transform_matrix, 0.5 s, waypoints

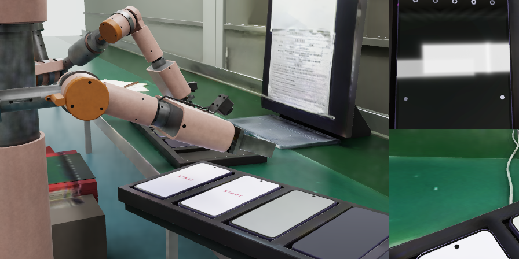R 368 -416 115, 94 -1 -35, 0 -100 2, 78. L 450 57 47, 49 -9 -87, -5 -100 7, 78. Camera -8 -1112 330, 36 90 -24, 93 -37 0
right matrix: 0.350 0.003 0.937 0.368 0.023 -1.000 -0.005 -0.416 0.936 0.023 -0.350 0.115; gripper: 0.078
left matrix: 0.870 -0.046 0.491 0.450 -0.003 -0.996 -0.087 0.057 0.493 0.074 -0.867 0.047; gripper: 0.078

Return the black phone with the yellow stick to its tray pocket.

right matrix: 0.350 0.003 0.937 0.368 0.022 -1.000 -0.005 -0.417 0.936 0.023 -0.350 0.115
left matrix: 0.868 -0.045 0.495 0.452 -0.004 -0.996 -0.084 0.053 0.497 0.071 -0.865 0.038
